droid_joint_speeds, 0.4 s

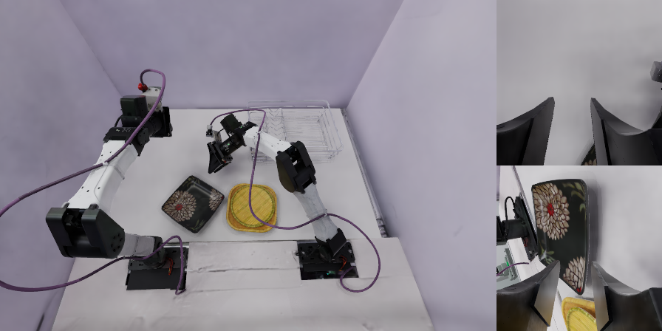R joints 38 141 120 -43 -52 10, 329 120 84, -28 78 -56, 51 -37 -78, 36. L joints -4 82 75 -26 0 0, 418 280 249, 83 -6 -55, -7 -100 0, 40. Camera -123 1 852, 52 -3 -85, -3 -100 2

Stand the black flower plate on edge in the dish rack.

[0.00, 0.00, 0.01, -0.01, 0.00, -0.01, 0.59, 0.00, 0.00, 0.00, 0.00, 0.00, 0.00, 0.54]
